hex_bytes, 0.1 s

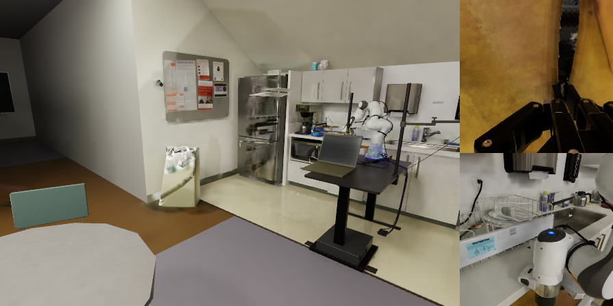R 1452 729 3214, -6 100 -2, -92 -6 -38, 12. Camera 587, 0 23 97, 100 0 0

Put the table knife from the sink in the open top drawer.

800800800800800800F80
